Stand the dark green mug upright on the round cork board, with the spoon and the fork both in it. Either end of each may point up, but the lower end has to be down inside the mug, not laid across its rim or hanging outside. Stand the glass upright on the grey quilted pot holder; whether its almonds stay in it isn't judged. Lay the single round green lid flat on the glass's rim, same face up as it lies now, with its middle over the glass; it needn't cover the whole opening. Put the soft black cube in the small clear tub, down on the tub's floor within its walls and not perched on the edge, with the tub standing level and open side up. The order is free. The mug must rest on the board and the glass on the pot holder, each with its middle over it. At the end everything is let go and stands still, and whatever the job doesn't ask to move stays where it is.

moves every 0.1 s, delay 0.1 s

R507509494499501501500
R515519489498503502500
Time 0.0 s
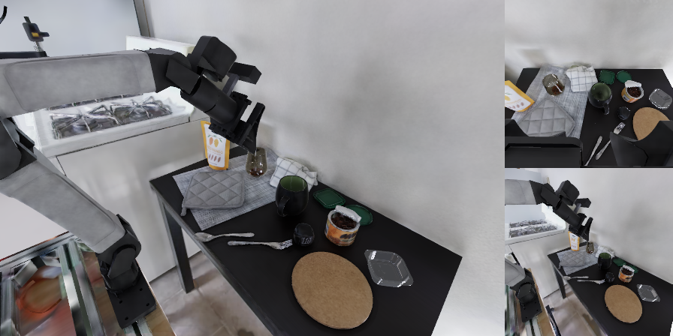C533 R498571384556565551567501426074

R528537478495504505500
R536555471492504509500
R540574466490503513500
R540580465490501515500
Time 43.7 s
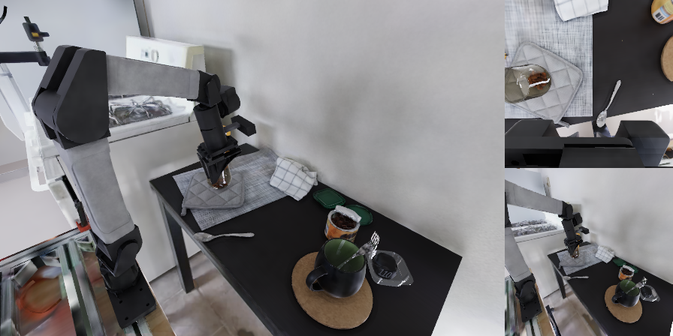C533 R474602382516599506547498412030

R509538465506521499500
R517537476507519496500
R524531491508514494500
R527526499508511493500
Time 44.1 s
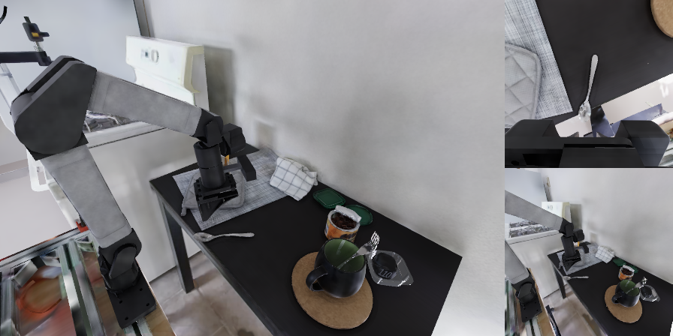C533 R472617365510600499527496404030

R527517507507508493500
R524514508506506494500
R517508507504504495500
R512503504503503496500
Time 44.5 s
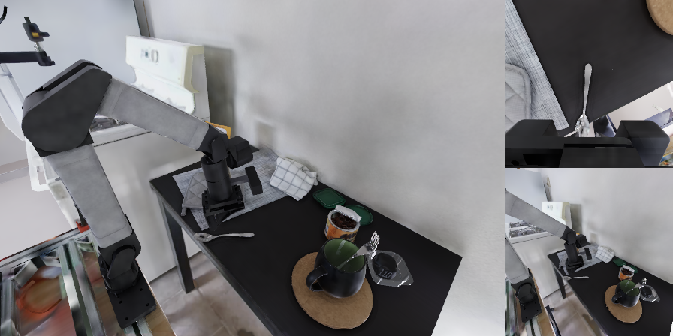C533 R477624365513599502520499402030

R509500503503503497500
R507500501502503498500
R506500501502503498500
R505500500502503498500
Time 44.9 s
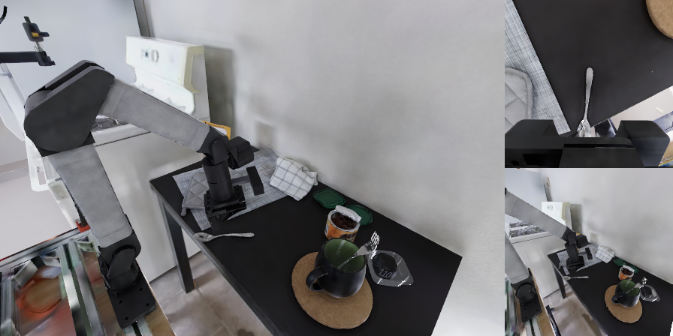C533 R479624366515599503520500402030

R504500500501502499500
R503499500
R502499501
R502499501
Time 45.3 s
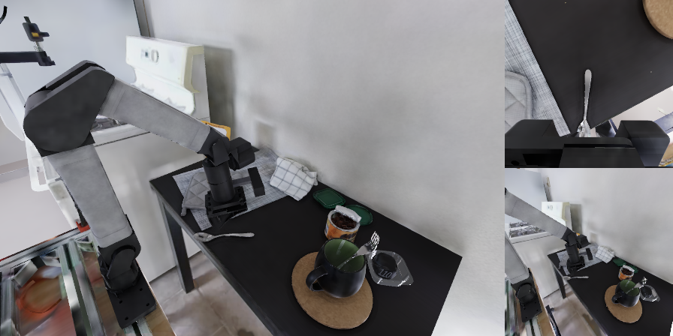C533 R480624366515599504518501402030

R502499501
R501499501
hold
R501499501
R501499501
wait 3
R509506504500501500500
R517513507500502500500
R526521510501503499500
R532524513502503497500
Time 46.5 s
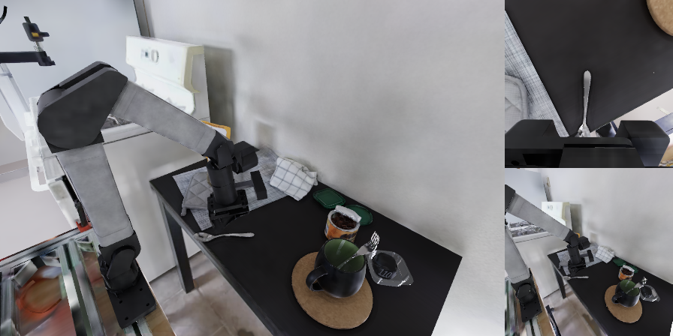C533 R481628366513599502517500401030

R527523512503502496500
R520521511503501495500
R513515508503500495500
R507512504502500496500
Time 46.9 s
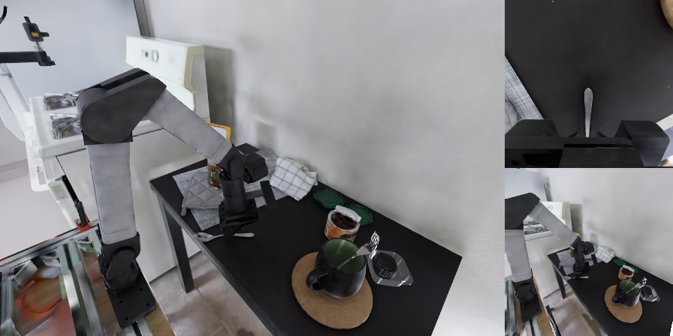C533 R487636368514599502514500401030

R502509500
R497508497
R494507495499500501470
R494506495499500502470
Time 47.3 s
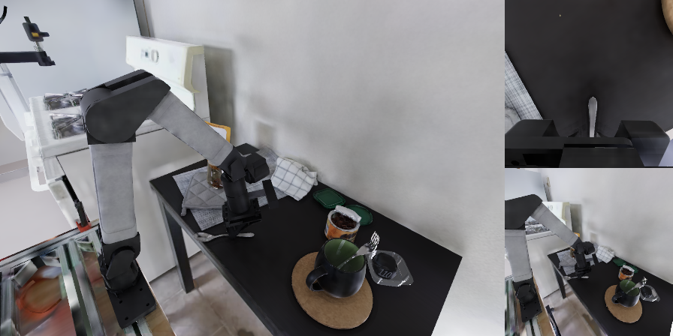C533 R490637370518598505514502401022

R493506495498500502485
R493506495498500502495
R494506495498500502495
R494506495498500502495
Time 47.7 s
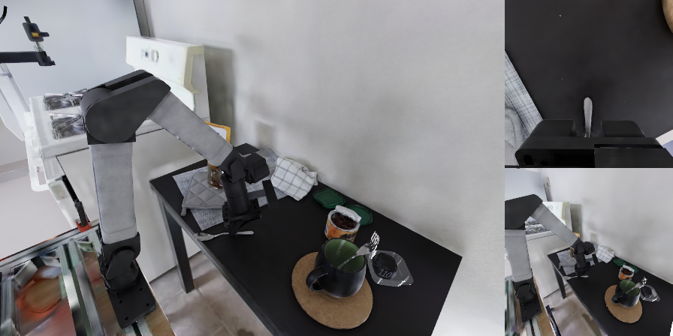C533 R490637370518598505514503401005

R497494497500500499495
R501482500502500496495
R506464497503501494495
R514445495503501492495
R529431486503504487495
R543424481503505482495
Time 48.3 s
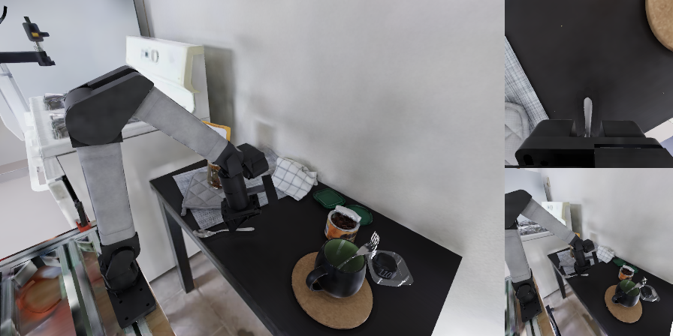C533 R491630369522597507512505401005

R551423474503505479495
R552425469501505478495
R552428466499504477495
R553430466498504476495
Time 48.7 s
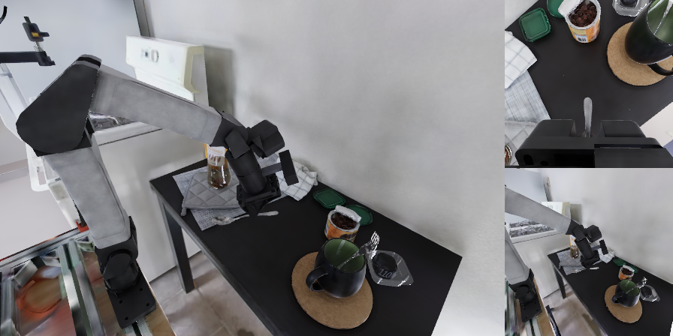C533 R508610363541591512504511401005

R556433464497503474495
R561433463497503472495
R569435462496502468495
R575436463495501465495
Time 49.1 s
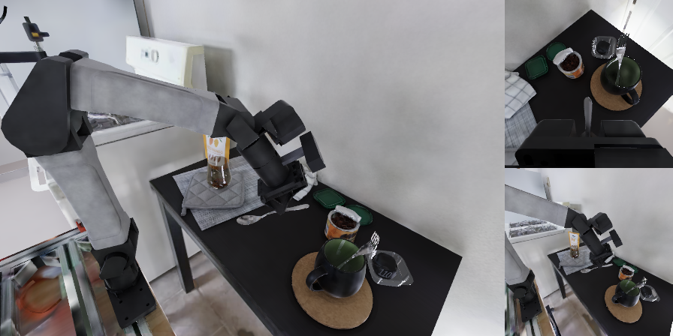C533 R524596351558581508499511401005

R579442464494499463495
R580449464494498463495
R576457468494497465495
R570461471494496466495
